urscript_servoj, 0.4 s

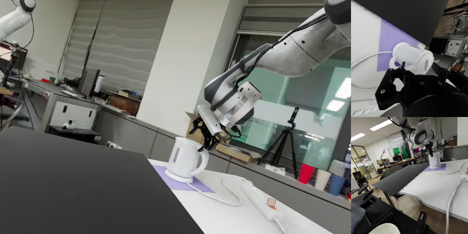R joints -19 43 13 -95 29 171 32, 805 -125 185, 60 10 -80, 75 28 60, 88. Camera 47 406 289, 88 -47 -2, -44 -85 30
servoj([-0.3395, 0.7497, 0.2279, -1.6549, 0.4975, 2.9887, 0.5598])
rq_move(1)

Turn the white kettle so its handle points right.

servoj([-0.5526, 0.7871, 0.4380, -1.7003, 0.4533, 3.0878, 0.2411])
